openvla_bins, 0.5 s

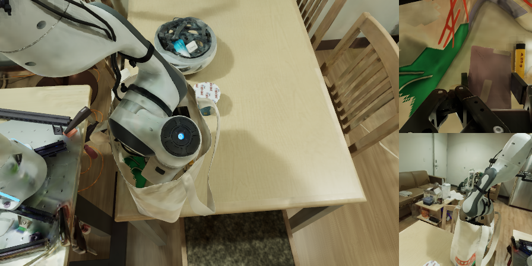R -87 71 818, -16 19 97, 96 -21 20, 56. Camera 852, -1 -47 -88

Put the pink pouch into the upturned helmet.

126 122 86 118 134 142 44
